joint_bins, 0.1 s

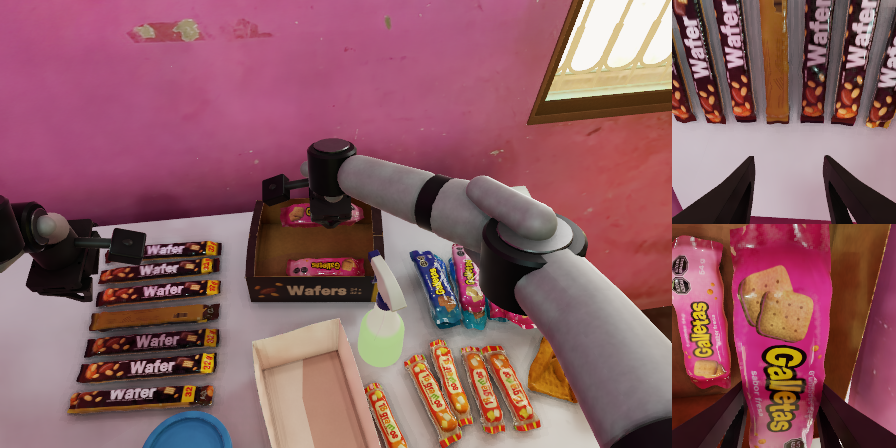R joints -76 -1 -73 -50 6 44 -58, 590 -2 112, 21 -2 -98, 98 -5 21, 41. L joints -92 59 -96 -74 15 0 -61, 456 372 164, 9 0 -100, -100 4 -9, 43. Camera 11 62 778, 64 -8 -77, -13 -99 0

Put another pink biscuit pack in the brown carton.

134 125 129 133 125 126 131 104 128 128 128 128 128 128 128 122
